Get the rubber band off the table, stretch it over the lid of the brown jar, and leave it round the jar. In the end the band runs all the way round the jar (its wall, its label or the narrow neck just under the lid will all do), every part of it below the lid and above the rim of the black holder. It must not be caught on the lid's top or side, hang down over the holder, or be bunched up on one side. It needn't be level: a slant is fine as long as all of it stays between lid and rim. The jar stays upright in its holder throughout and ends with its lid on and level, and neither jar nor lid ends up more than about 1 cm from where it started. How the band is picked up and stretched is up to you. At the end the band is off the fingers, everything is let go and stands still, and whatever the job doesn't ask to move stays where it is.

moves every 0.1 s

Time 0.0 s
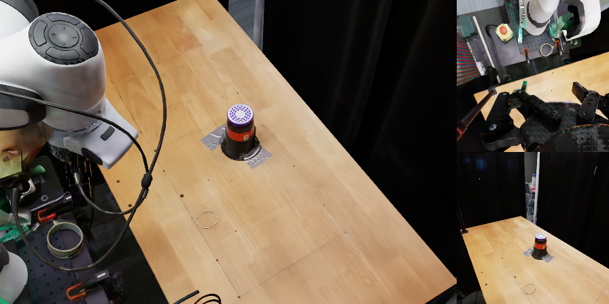C556 R433683362480597510479486597083e329625343

R513521509499507499488
R526543518497514497488
R537562526496520497479
R540573532495522497488
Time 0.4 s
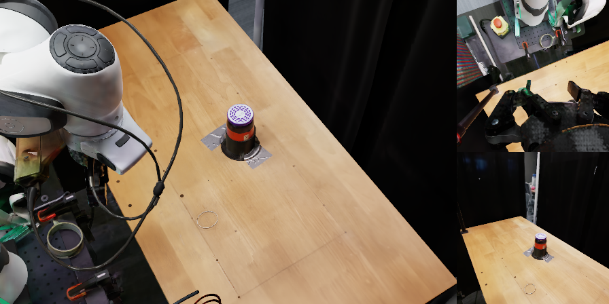C556 R441694366484598509490489599065e333623344

R542576532495524497478
R542575531496525497488
R542573529496525497477
R543572528496525496486
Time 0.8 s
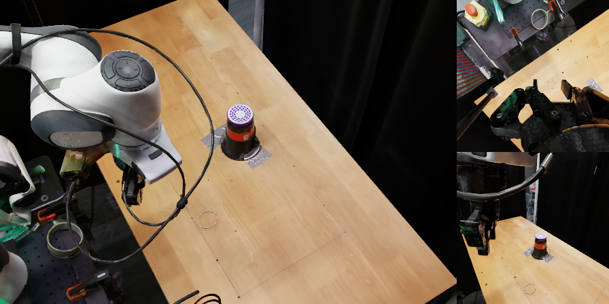C556 R454716376490599507512495599043e346619350

R543571528496525496476
R544572529496525496485
R544572529496526497476
R545573529496526497483
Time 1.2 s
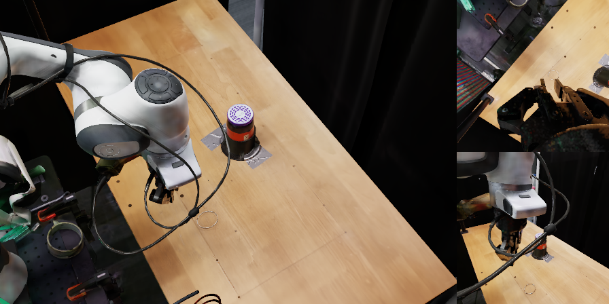C556 R466737384496600503536499593016e365617357

R546573529496525497479
R549572529496525497488
R541568523497523498490
R532564516498520499500
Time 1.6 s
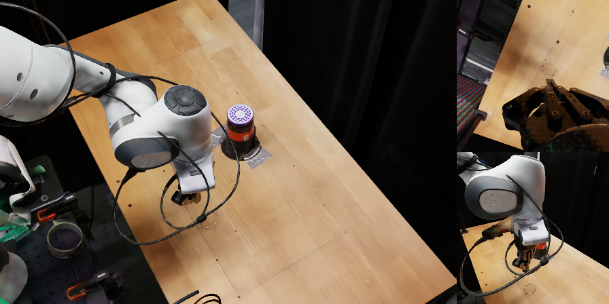C556 R477758392499600501557500582000e386621364

R524561512498519499500
R519558510498518499500
R514539508499512499500
R511522505499507499500
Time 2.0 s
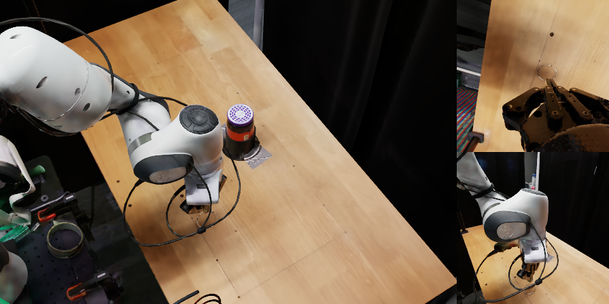C556 R480775394498600500569501572000e401627369

R509507502499504499500
R507499500
R506497500
R504497499
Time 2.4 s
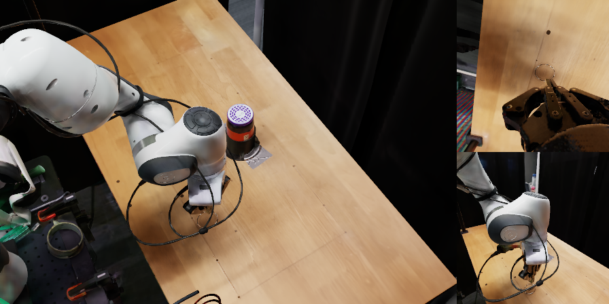C556 R482776395499600500571500571000e403628369

R502498499
hold
hold
hold
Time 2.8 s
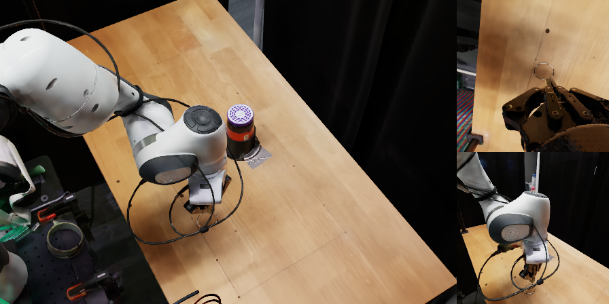C556 R482775395499600500571501570000e403628370

hold
R497512501
R496521502
R495529503
R494531503
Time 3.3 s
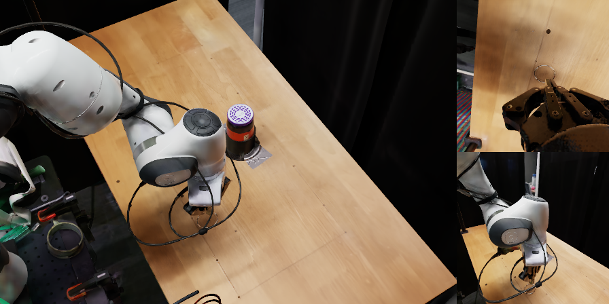C556 R482779395499600499571501570000e405630371

R495529503
R497520502
R499516501
R500513500
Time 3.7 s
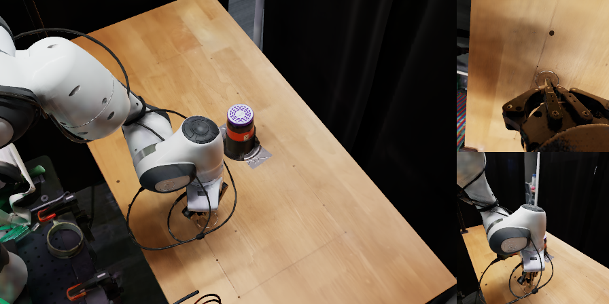C556 R480785396499600499571501570000e409633372

R501512500
R501510500
R501509500
R502509500
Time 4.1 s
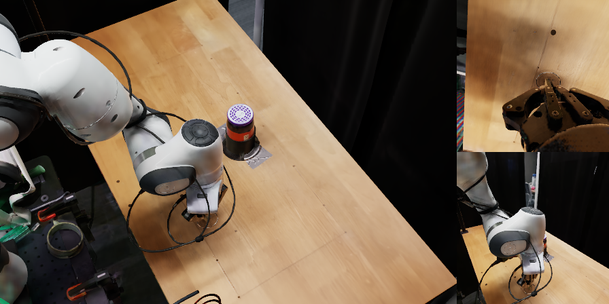C556 R480788396499600499571501570000e410634373

R502508501
R502507501
R502506501
R502506501
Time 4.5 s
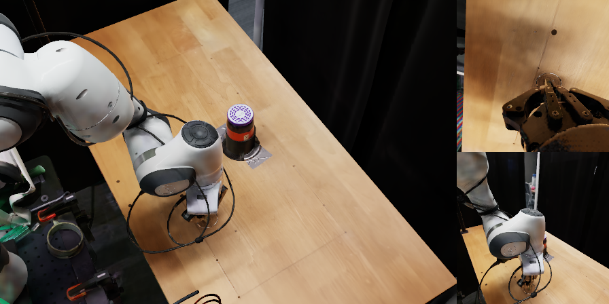C556 R480789396499600499571501570000e411634373

R502506500
R502505500
R502505500
R502504501
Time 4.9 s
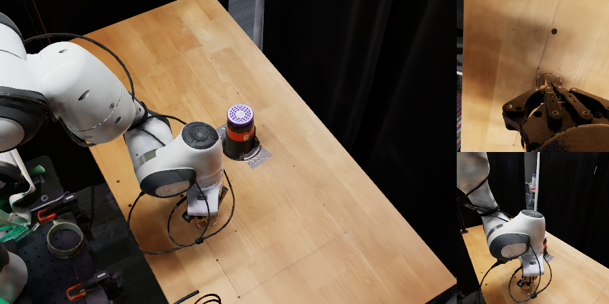C556 R480789396499600499571501570000e412635373

R501504501
R501504501
R501504500
R501504500
R501503500
R501503500
R501502501
R501502500
R501502500
R501502500
R500502500
R500502500
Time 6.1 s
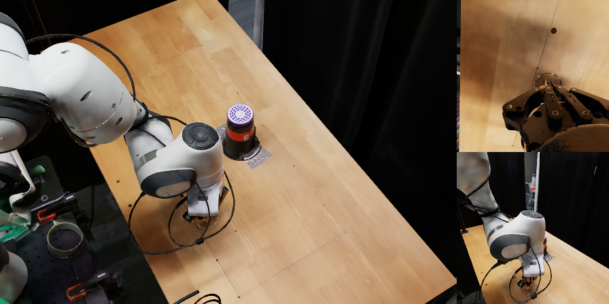C556 R481790396500600500571501570000e412635373

R500502500
R500502500
R500502500
R500502500
R500502500
R500502500500500500514
R500502500500500500514
R500502500500500500521
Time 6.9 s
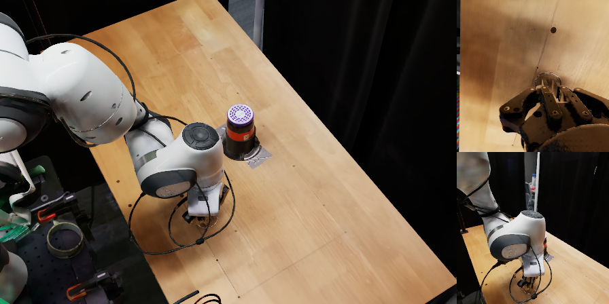C556 R481790396500600500571501570013e412635373

R500500500500500500512
R500500500500500500510
R500495500
R500495500
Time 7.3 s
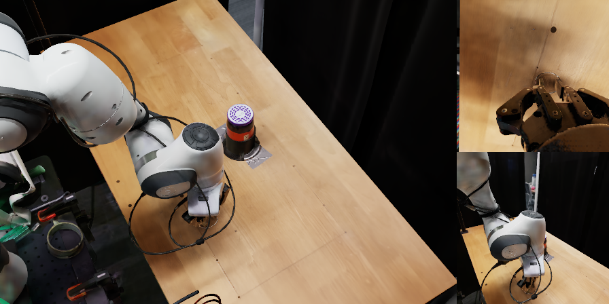C556 R481790396500600500571501570024e412635373

R500496500500500500506
R499497500500500500506
R499497500500500500509
R500497501500500500505
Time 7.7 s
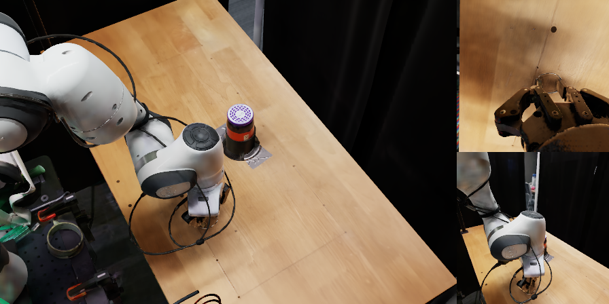C556 R481790396500600499571501570033e412635373

R500497501500500500508
R500497501500499500505
R500497501
R500497501
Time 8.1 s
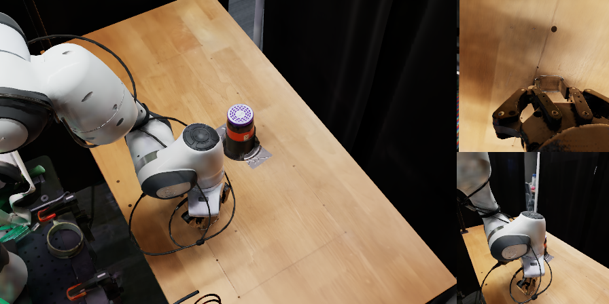C556 R481790396500600499571501570039e412636373

R499497501
R499497501
R499497501
R499497501
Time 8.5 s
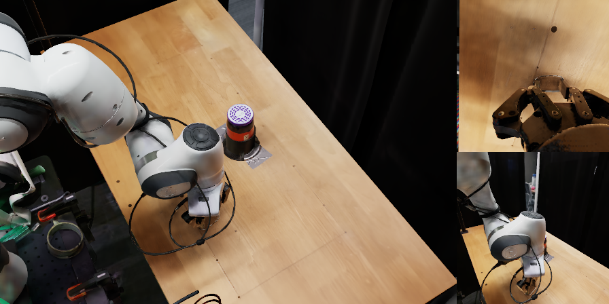C556 R481790396500600499571501571039e412636373

R499497501
R499497500
R499497499
R500497499
R499497499
R499497499
R499497499
R499498499
R499498498
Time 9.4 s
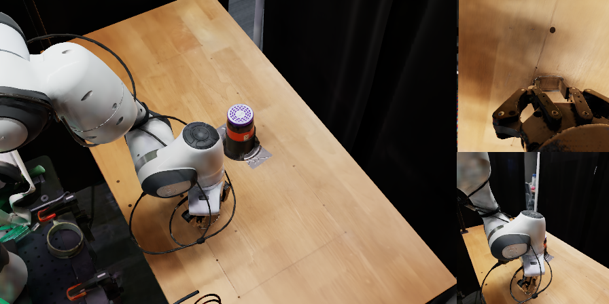C556 R481790396500600500571500571039e412635373

R498498498
R498499498
R499497499
R499496500
R499492500
R499489500
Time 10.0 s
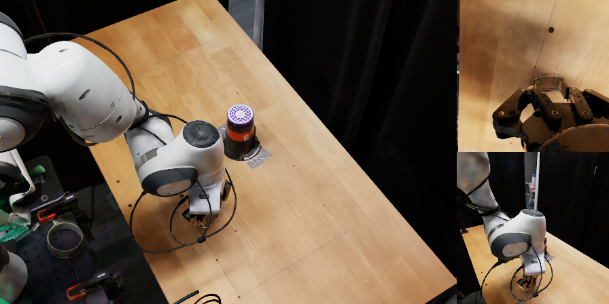C556 R482789396500600500571500571039e411635373

R498487500
R498486500
R497490499
R496494499
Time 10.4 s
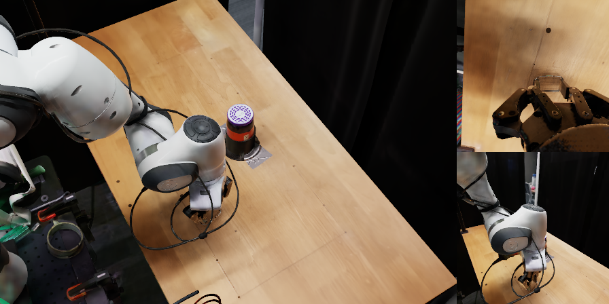C556 R482785397500600499570500571039e409633373

R496498499
R496500499
R496501499
R497500500
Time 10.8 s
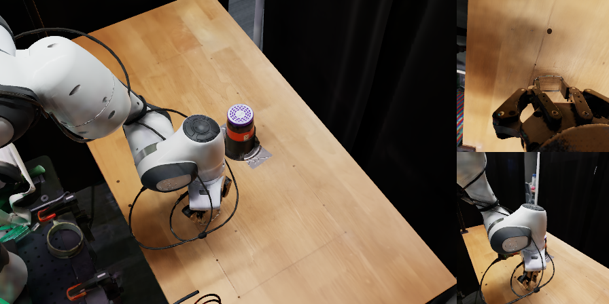C556 R482785396500600499570501571039e409633372

R498500500
hold
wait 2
R501480498495503495500
R502461496490505490500
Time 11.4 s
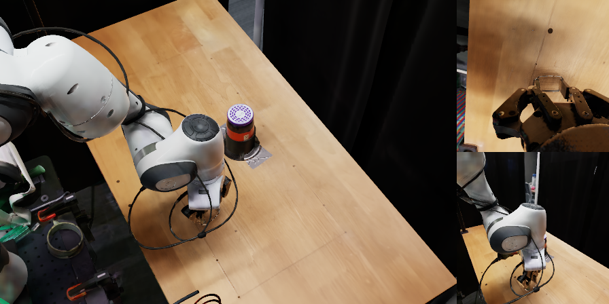C556 R482783395501600497571501571039e407631373

R502444495485507485500
R499434497483508483500
R499434506479507479500
R499452507484506483500
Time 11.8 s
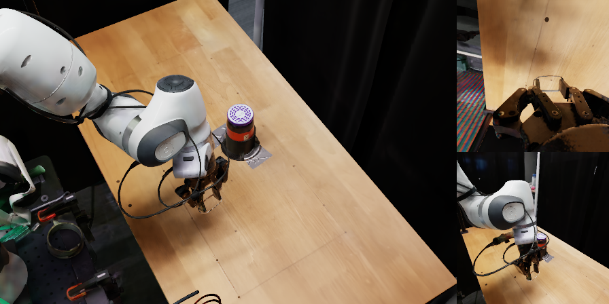C556 R483765395517596477574503567039e394625373

R502455515480506480500
R506454518475506476500
R512447524470505472500
R517441532468505469500
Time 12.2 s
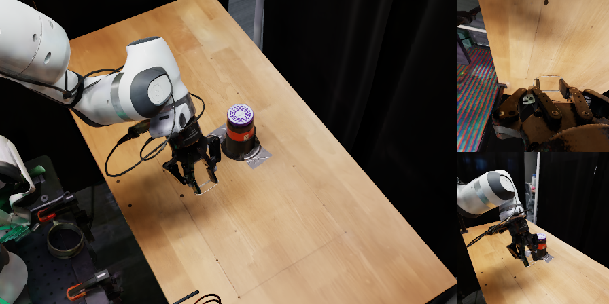C556 R482750397534580451578506562039e386622375

R519439537467504468500
R520441539467504467500
R522446540466503467500
R522447534466503469500
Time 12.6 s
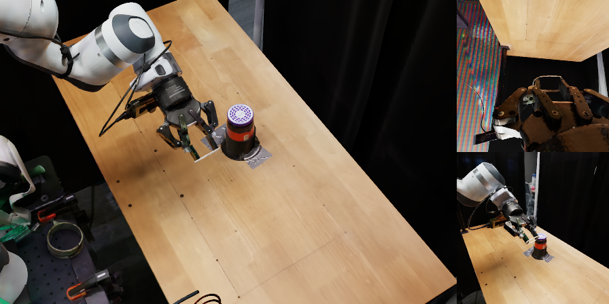C556 R483727404550544425582504557039e385625384

R521446528466502471500
R520443523466502473500
R518440520467501474500
R516439520467501475500
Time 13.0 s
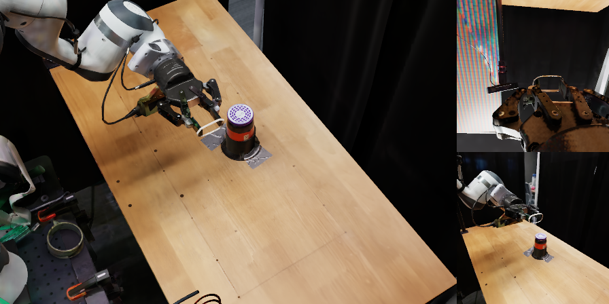C556 R486706406552501415585503552039e387631396

R515439519466501475500
R514438520465501475500
R514439521464501476500
R509444528464499478500
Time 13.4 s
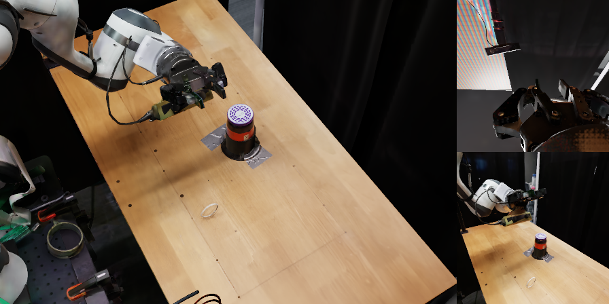C556 R487683407544459420588500548039e389637404

R504449534464498479500
R499453539464497480500
R496455541464497480500
R495456541463496480500
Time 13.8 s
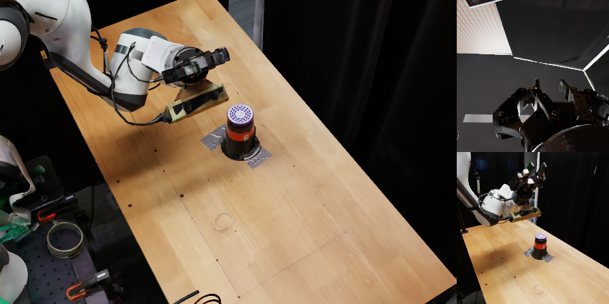C556 R486665413530426440588498547039e390641409

R494457540463496481500
R494457539462496481500
R493457539462496482500
R495474532472496488500
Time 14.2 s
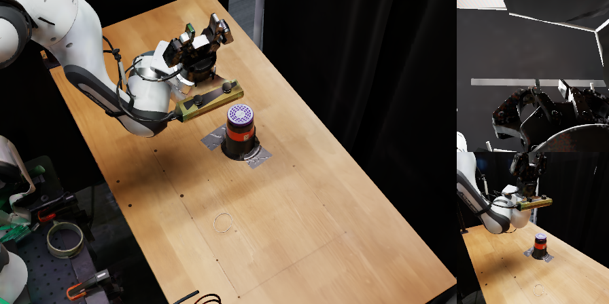C556 R483649420512405470588497547039e391643410

R497491525483496494500
R498504523490496499478
R498508524493496501478
R500508524494496501482
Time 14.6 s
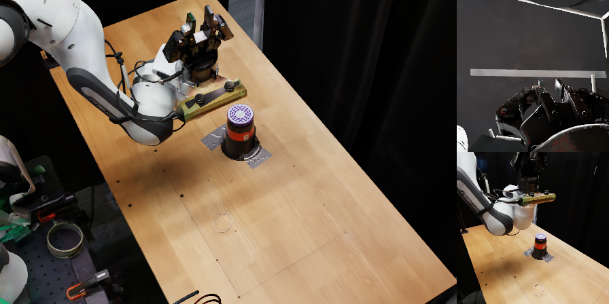C556 R482647421509403477588497547022e391643410

R501508521495495501492
R503507516496496501500
R504505510497498501500
R505502504
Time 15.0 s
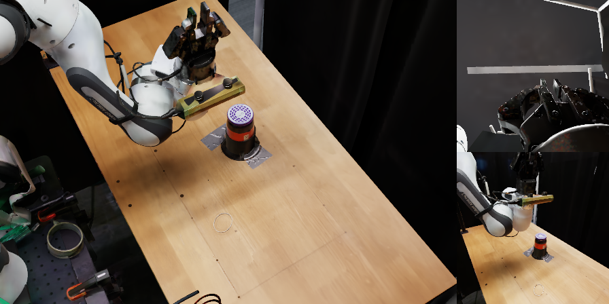C556 R482649426510402482587499550018e390645412

R505500501
R505499499
R504498500
R503498500
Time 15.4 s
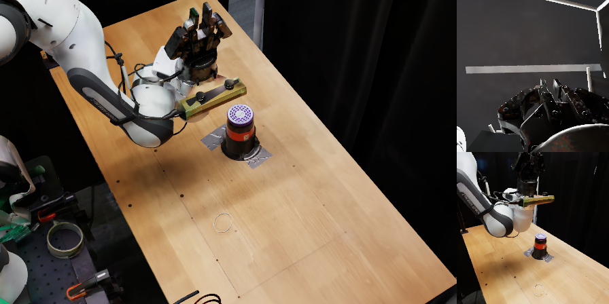C556 R483649426510402483587500550018e390645412

R502498500
hold
hold
hold
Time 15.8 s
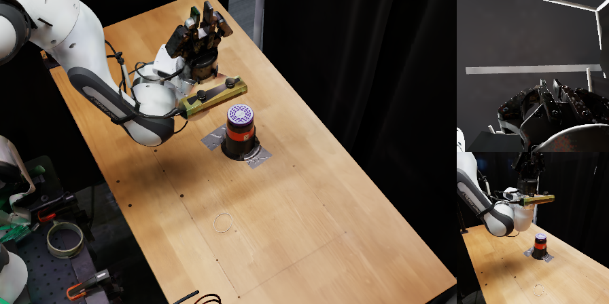C556 R483649426510402482587500550018e390645412

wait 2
R503517492511500506495
R506535485521500512495
R507550479531500517492
R507557476535499519500
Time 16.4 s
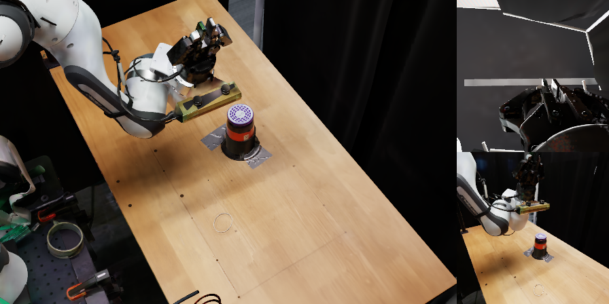C556 R485658424522409466587502549010e391646413

R508558474537499519493
R510557471538499519500
R511557468539500519492
R510557467539501519500
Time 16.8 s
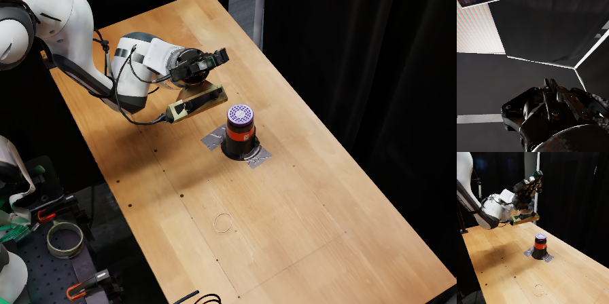C556 R489675418539432438586503551002e391644411

R505562471539501520500
R500567476539500521500
R496571480539499521500
R492573483539499522500
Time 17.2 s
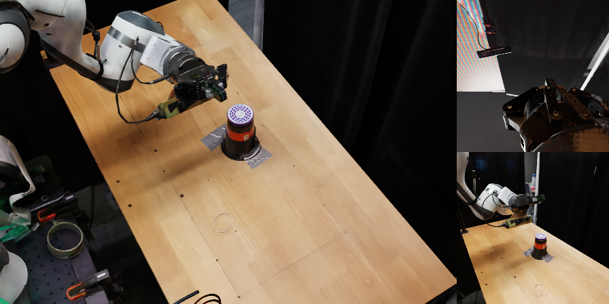C556 R492695413552470420585503553000e391639406

R491573482538499522500
R489574480538499522500
R487574479537499522500
R484574478537500523500
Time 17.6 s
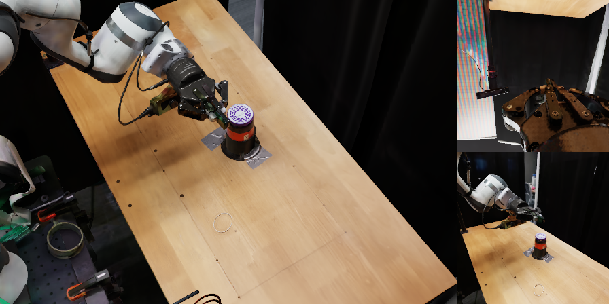C556 R493716412557513419581503558000e391633397

R484569474537500525500
R484564470538500527500
R484559466537500529500
R483556465537499530500
